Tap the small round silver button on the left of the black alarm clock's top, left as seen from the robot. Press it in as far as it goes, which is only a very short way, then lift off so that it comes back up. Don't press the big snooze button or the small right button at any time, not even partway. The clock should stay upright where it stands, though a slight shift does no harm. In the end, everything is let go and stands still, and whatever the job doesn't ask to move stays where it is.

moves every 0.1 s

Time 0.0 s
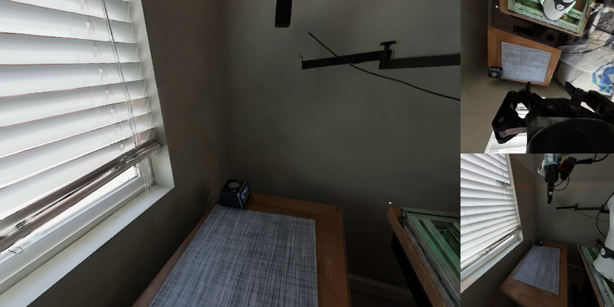C522 R516489326490598485489484402086e627420276

R497510512501502499460
R494519525502503498460
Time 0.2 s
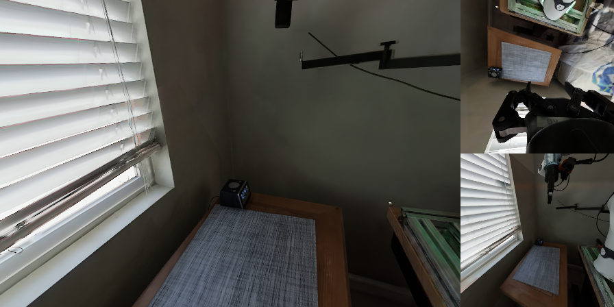C522 R516490327490598485488484402080e627419276

R489534544503505497460
R485545559504506496460
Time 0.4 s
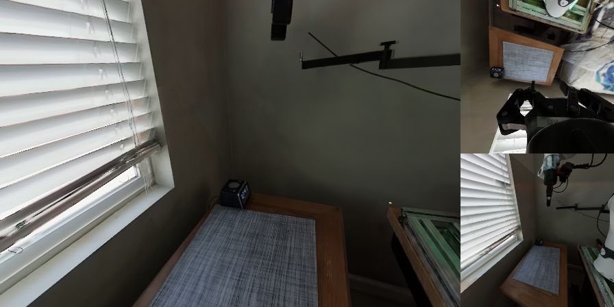C522 R515492330489599486487485402066e625419277

R483554568504505496460
R482557571504504495460
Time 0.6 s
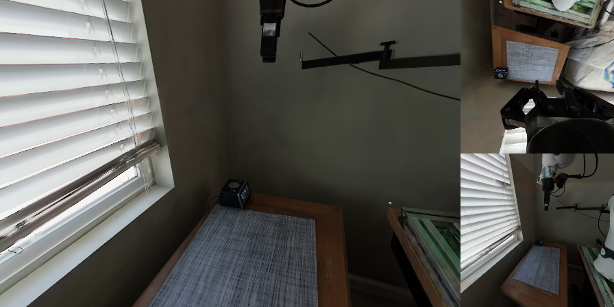C522 R513502340490599489482487403044e617415281

R482558572504504495460
R482557573504504494460
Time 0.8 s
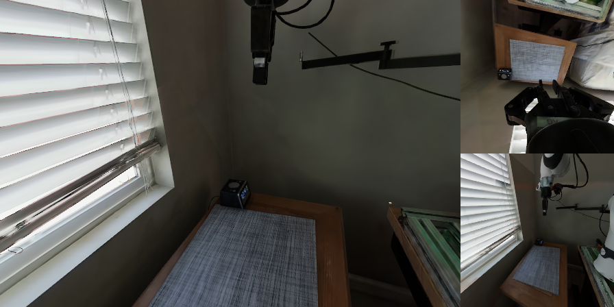C522 R511510349491599490479488403027e608412285

R481556573504504494469
R481557573504504494477
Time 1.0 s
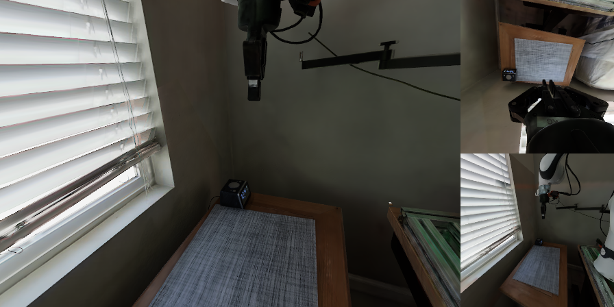C522 R509518358493599492476491403009e598411289

R480559571504504495487
R479561569504504496495
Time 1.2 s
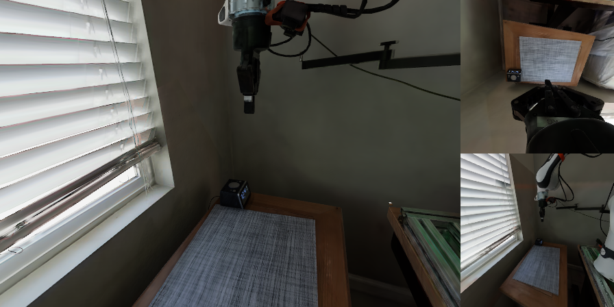C522 R507527367495600494473493404000e588411294

R479563567504504496500
R480565566504504496500
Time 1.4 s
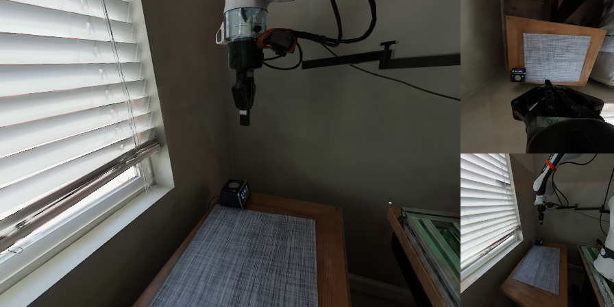C522 R504535375496600496471495405000e577413299

R480568564504504496500
R481570563504504496500
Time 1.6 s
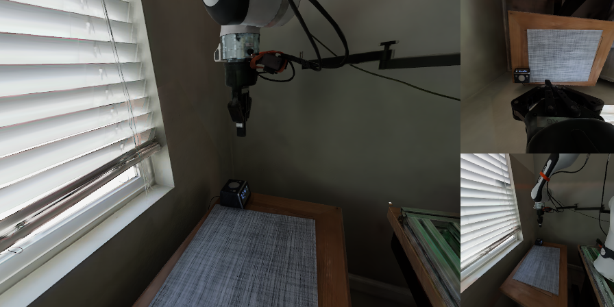C522 R503545382498600498468497405000e566416304

R482573560503503497500
R481575556
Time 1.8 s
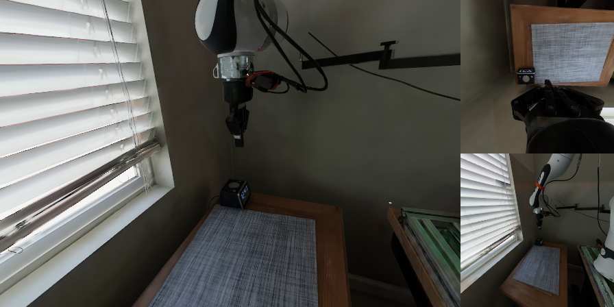C522 R501552388499600499466499406000e558420308

R482573548
R483570542
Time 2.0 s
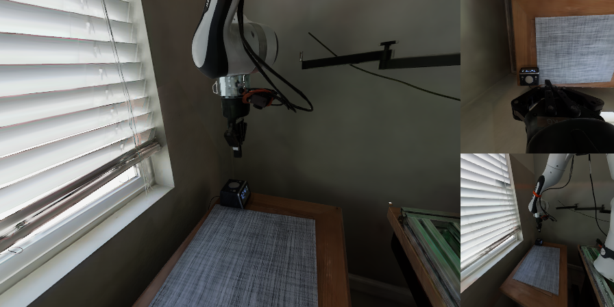C522 R500562394501600500465500406000e550427313

R485561534
R486554528
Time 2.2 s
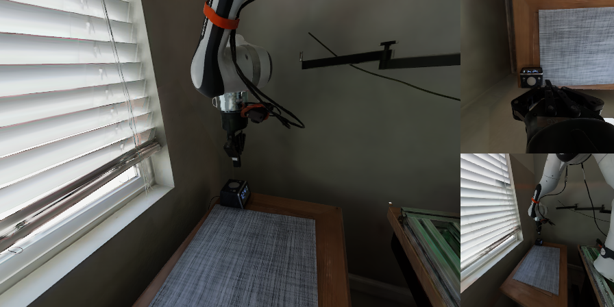C522 R499574398502600500465500406000e543435319

R487542522
R488534518
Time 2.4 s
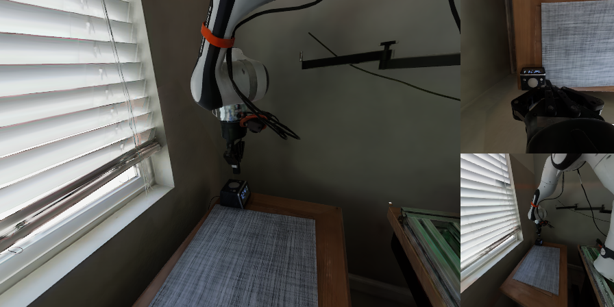C522 R499579400502600499465500406000e541438322

R489524514
R491518512
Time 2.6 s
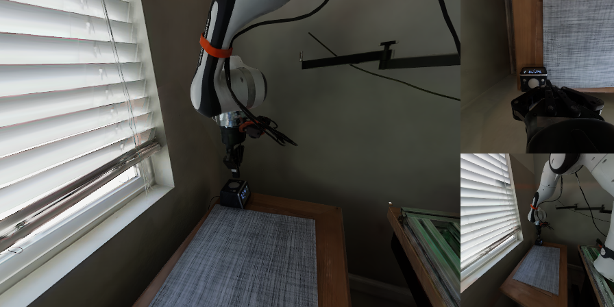C522 R498584401502600499465500406000e539441324

R492511510
R492506509
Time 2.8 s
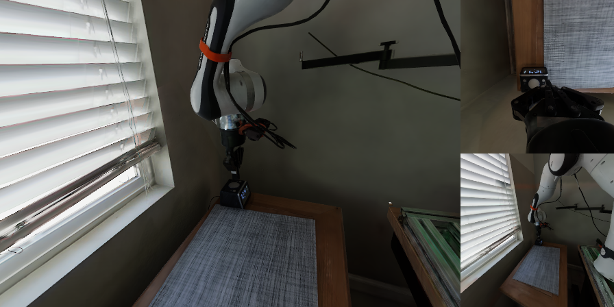C522 R498585402502600500466500406000e538443324

R493503508
R493502507
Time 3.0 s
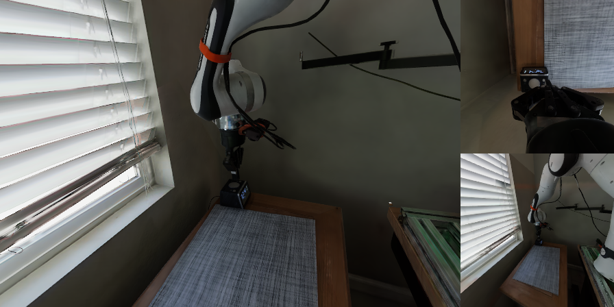C522 R498586402502600500466500406000e538443325

R493502506
R494503506
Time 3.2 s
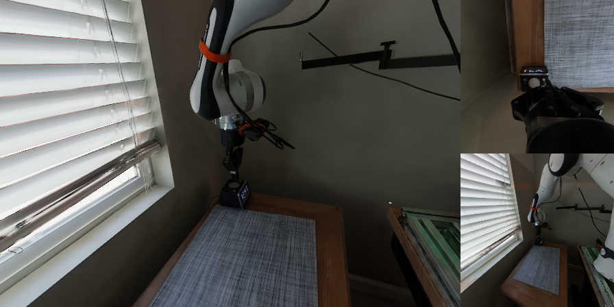C522 R497586402502600500466500406000e538443325

R495503506
R497503504
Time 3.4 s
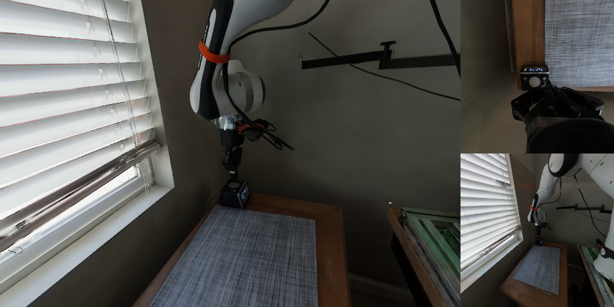C522 R496586403500600500466500406000e538444325

R498502503
hold
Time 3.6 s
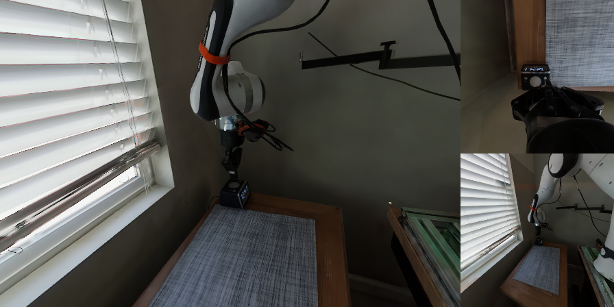C522 R496586404500600500466500406000e538444326

hold
hold
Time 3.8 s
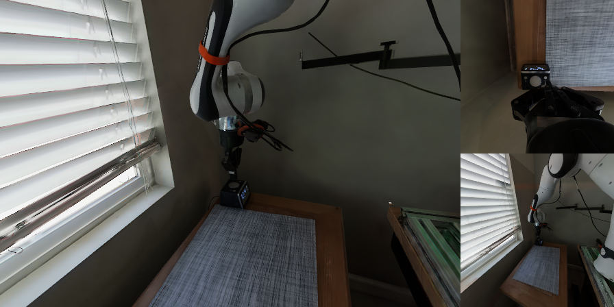C522 R496587404500600500466500406000e538445326

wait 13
R499509499
R497518499
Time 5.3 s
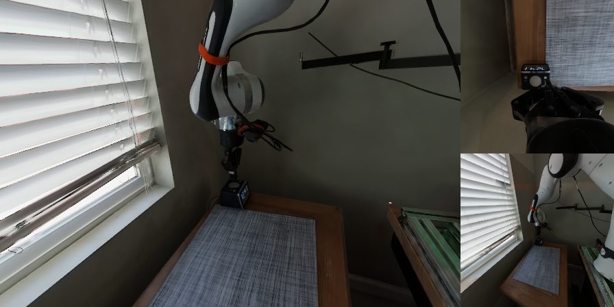C522 R496587404500600500466500406000e538445326

R497518499
R497522501
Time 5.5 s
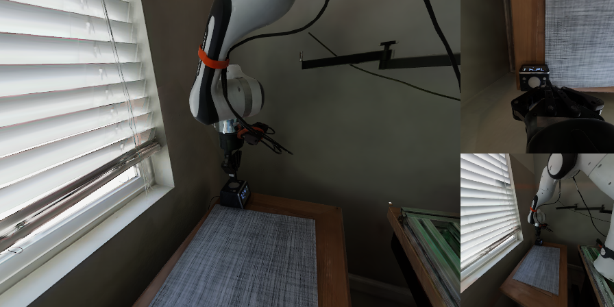C522 R496589403500600500466500406000e537446326

R497523503
R497518504
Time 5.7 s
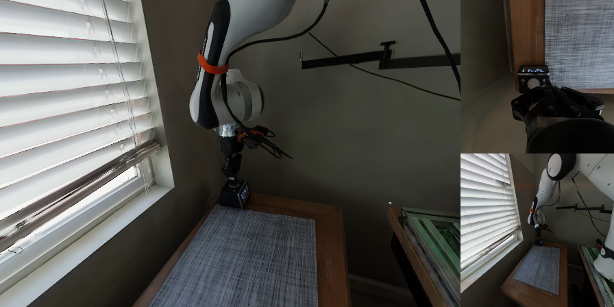C522 R496592403501600500466500406000e536447327

R497516505
R497514505
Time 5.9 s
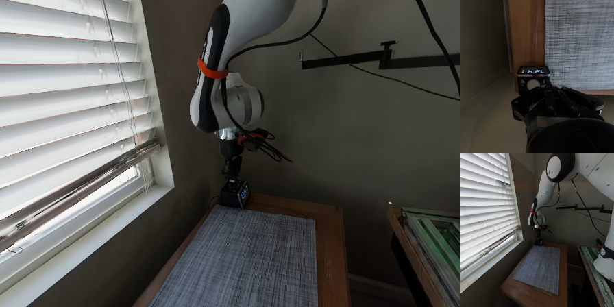C522 R496594403501600500466500406000e536449327

R497512505
R497512505
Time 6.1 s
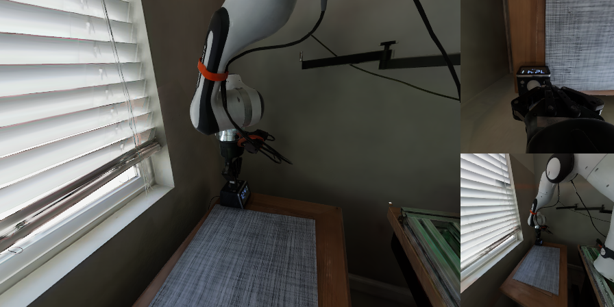C522 R496595403501600500466500406000e535449328

R496512505
R496512504
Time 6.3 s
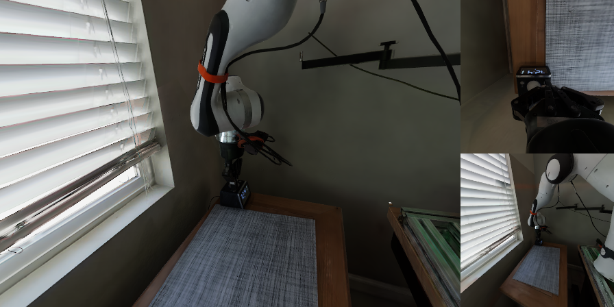C522 R496596403501600500466500406000e535450328

R496512504
R497512504
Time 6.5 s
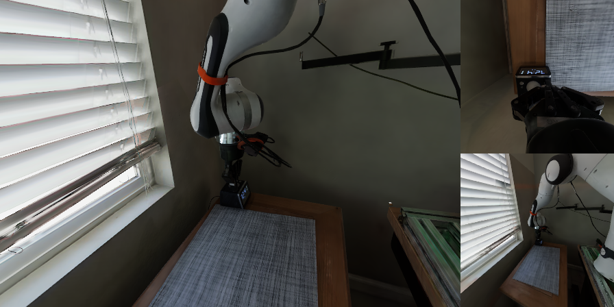C522 R496597403501600500466500406000e535451329

R498513503
R498514503
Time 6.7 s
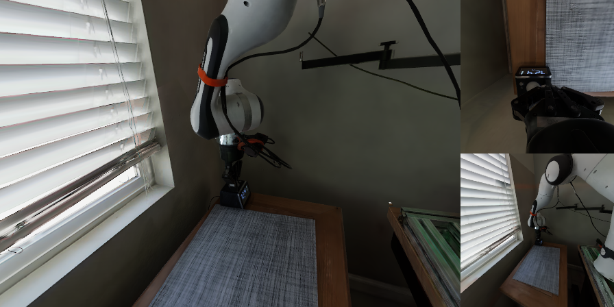C522 R496597403501600500466500406000e535451329

R498513503
R498513503
R498513503
R498513503
R498513503
R498513503
R498513503
R498513503
R498513503
R499497502
R499481501
